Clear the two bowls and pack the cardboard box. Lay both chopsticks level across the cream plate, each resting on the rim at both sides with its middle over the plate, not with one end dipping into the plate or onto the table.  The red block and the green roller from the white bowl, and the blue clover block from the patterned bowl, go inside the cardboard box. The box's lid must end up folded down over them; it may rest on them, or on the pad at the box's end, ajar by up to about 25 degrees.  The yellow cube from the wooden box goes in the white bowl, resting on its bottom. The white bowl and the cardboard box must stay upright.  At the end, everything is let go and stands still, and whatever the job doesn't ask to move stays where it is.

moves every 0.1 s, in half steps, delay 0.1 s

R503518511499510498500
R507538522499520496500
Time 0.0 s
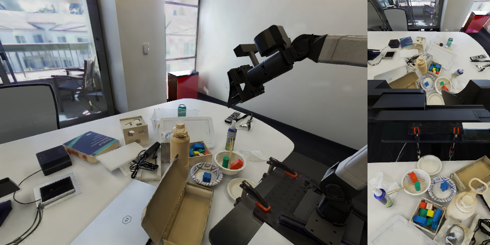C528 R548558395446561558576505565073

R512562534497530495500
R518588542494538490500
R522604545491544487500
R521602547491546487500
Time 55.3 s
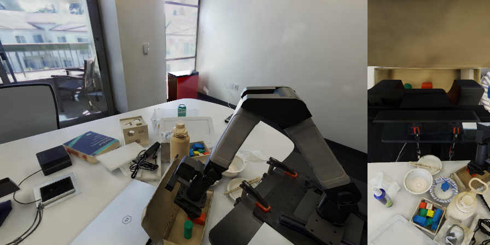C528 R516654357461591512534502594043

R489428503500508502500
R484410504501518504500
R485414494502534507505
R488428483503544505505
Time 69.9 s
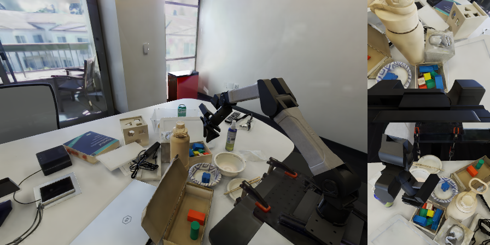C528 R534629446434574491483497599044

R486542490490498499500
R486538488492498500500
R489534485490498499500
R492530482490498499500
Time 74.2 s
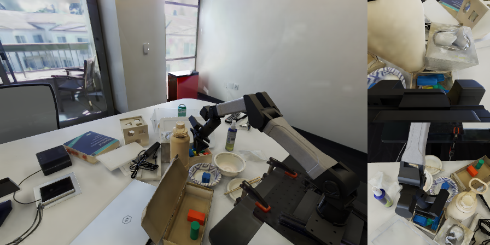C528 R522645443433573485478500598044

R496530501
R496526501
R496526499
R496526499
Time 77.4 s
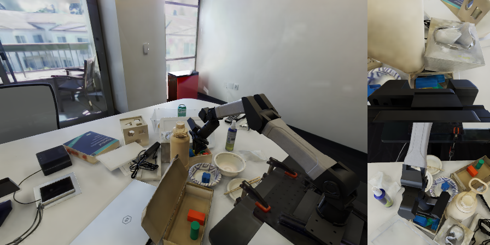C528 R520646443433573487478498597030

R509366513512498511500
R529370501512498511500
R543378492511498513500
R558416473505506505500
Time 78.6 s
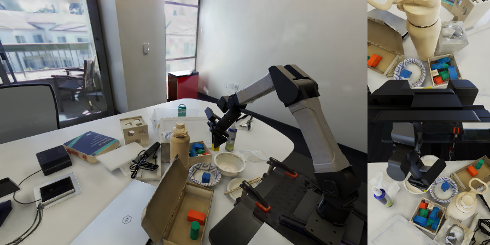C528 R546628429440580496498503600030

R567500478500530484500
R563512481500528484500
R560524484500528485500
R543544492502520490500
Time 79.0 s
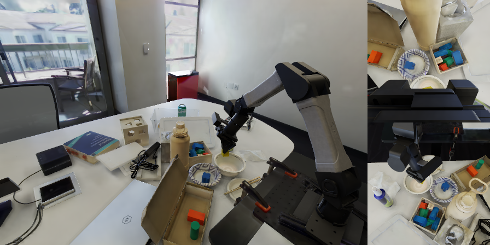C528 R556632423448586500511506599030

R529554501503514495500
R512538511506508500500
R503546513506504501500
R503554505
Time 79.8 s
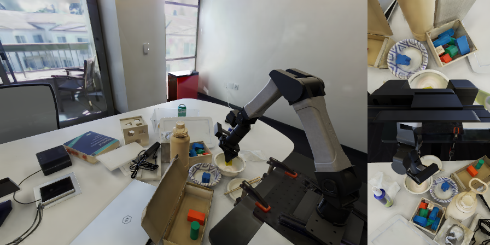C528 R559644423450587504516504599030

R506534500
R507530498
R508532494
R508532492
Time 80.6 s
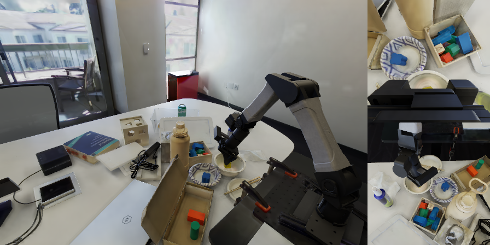C528 R559649424450586506516503599030

R508518492496502499514
R508518492496502499514
R508518492496502499511
R508518492
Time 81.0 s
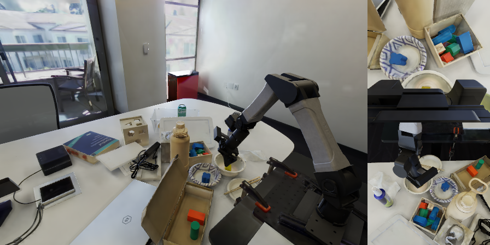C528 R559649424450586506516503599045

R506516491
R504510491
R501504494
R501504496
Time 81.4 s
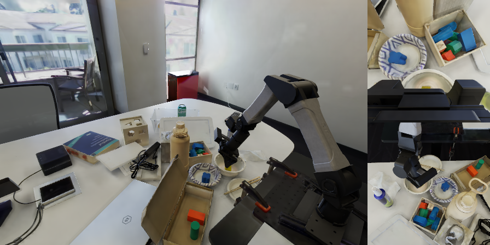C528 R560651423450586505517504598044

R501504496
R501504496
R501504496
R501504496
R501502496
R501502496
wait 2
R499496506
R498490510
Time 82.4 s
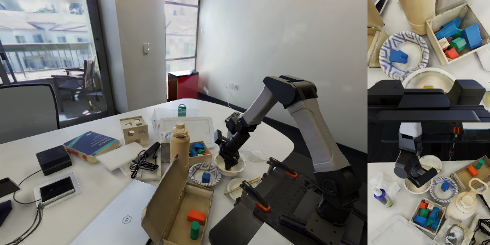C528 R560652421450587504517506598044

R496490509
R494466515
R491442518
R492408515504502501500
R490378514507506504500
R472386497509510506500
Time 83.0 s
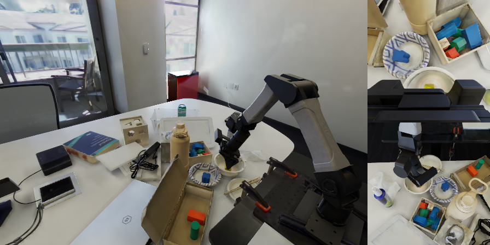C528 R561646421451587503518507598044

R455414472506514508500
R445460441501516504505
R433490423497514503505
R429494429499516504506
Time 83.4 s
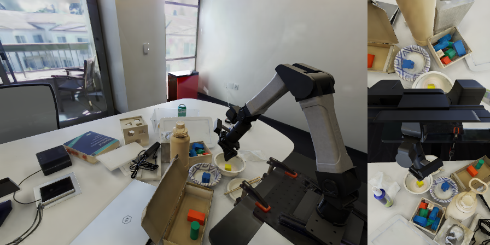C528 R554638414450587506523506597049

R432482452506518508500
R446470486512518511500
R449470497514516512500
R452478500512514511500
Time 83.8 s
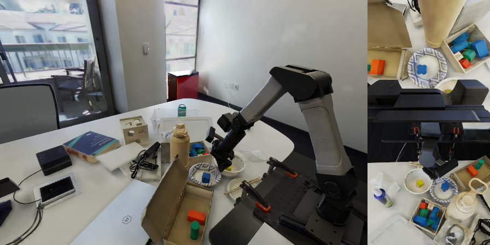C528 R547640405451587508528507596049

R456484493510512509500
R458486487506510508500
R465490491506508508500
R473492499506506508500
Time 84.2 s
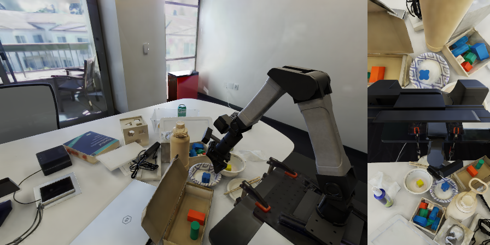C528 R542640402450586512531505595049

R479496501505504505500
R482500499505502505500
R481506495
R484512490
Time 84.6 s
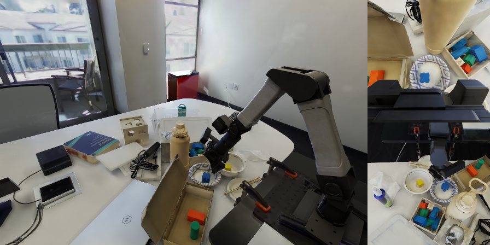C528 R540640403449584515533504594049

R488512491
R492510490
R494506492
R496504493
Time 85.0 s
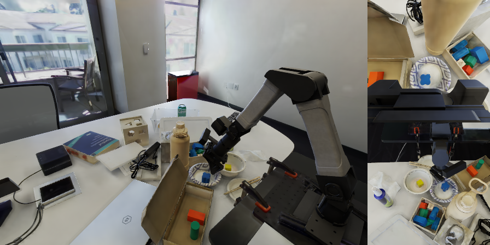C528 R539641403448584515533503594049

R496504493
R496504493
R496504493
R497504495
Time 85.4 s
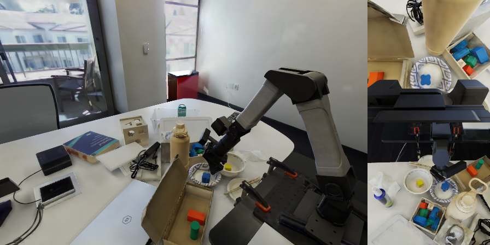C528 R539641402448584515533503594049

R499502498
hold
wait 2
R492510498
R486518497
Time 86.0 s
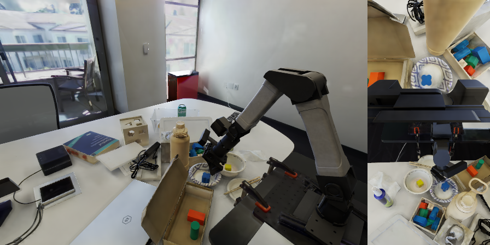C528 R539642402448584515533504594049

R480526497
R477526500
R474520512
R472514522505500503500
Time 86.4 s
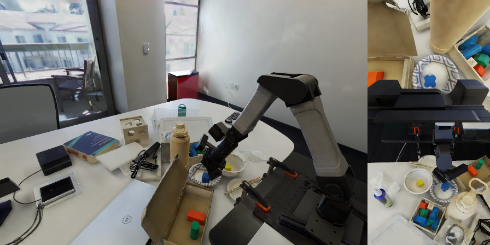C528 R538648398450586512532506594049

R473500526507500504500
R473500526507500504500
R476502521505500503500
R479506517
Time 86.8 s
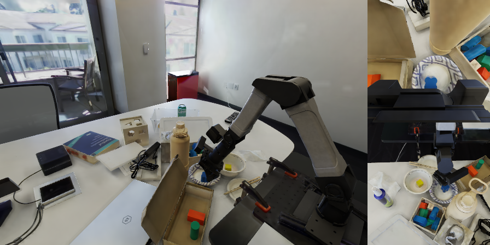C528 R535650400449585513532505595050

R480508515
R479506517
R477506519505500503500
R479502517505500503500
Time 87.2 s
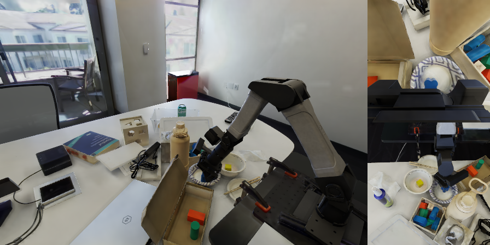C528 R534653400449585512532505595050

R483496516505500503495
R485492517505502503495
R485492517505500503495
R486492515503500503490
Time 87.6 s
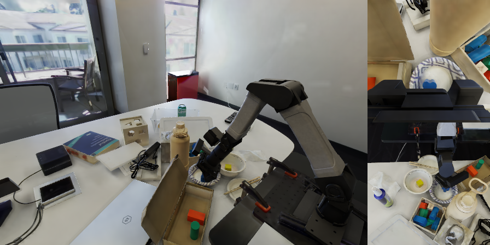C528 R534654400449585513532505594042

R486492513503500503490
R489492512503500503490
R494496507501500502490
R497498503502500500495
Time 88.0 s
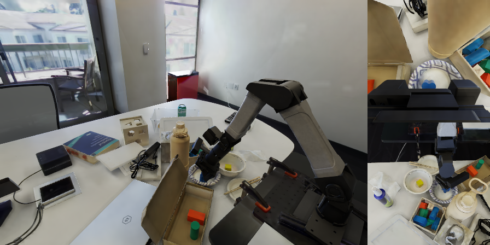C528 R532653402448585514532504595034

R497498503502500500490
R498498501500500500495
R498498501500500500495
R500498500500500500495
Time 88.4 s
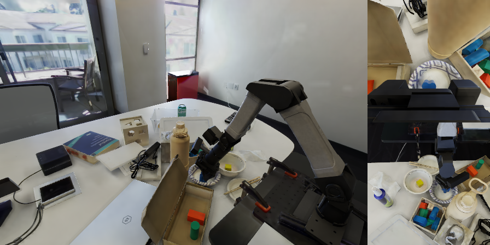C528 R532653402448584515532503595034

R502500499500500500505
R503502497
R503500497
R503500497
R503500497
R503500497
R503502497
R503502497
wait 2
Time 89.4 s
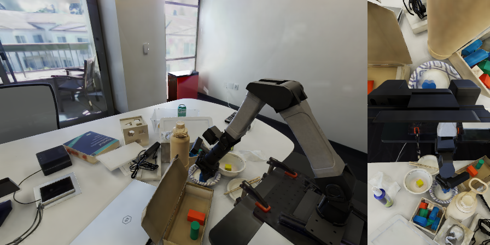C528 R532653402448584515532503595034

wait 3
R494480507503500505500
R488460514506500508500
R493426511511500523500
R497392512513500538500
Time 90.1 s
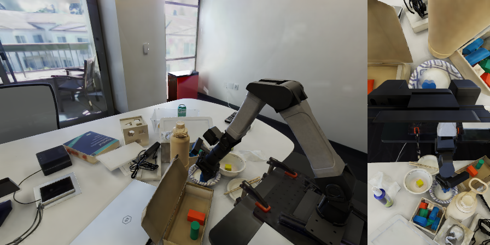C528 R533652401448584515532503595034

R491378502514500549500
R481380501515500553500
R464412479510500533500
R454440455503498513500
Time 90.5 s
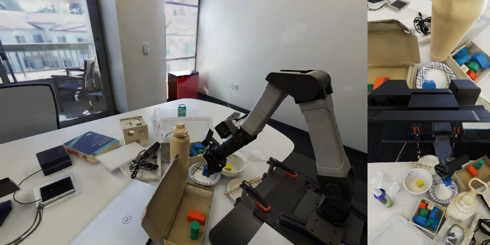C528 R535638398434572520533504594034

R445464439499498498500
R450480428497500489500
R462492429494504482500
R473496434493508478500
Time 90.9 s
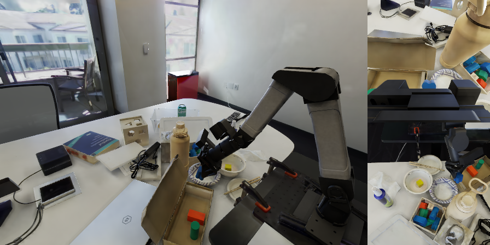C528 R525635385435574516528505596034

R472494439495510478500
R465490442497510479500
R468506447497510481500
R475524452495510480500
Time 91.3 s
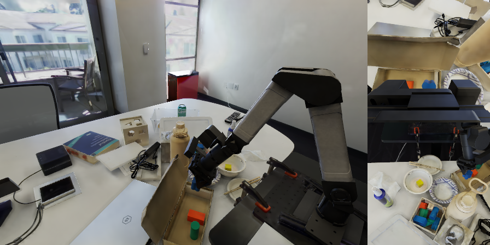C528 R519635373442580514529504596034

R492530473496512484500
R507546487495510486500
R512550501496508491500
R507548506500506494500
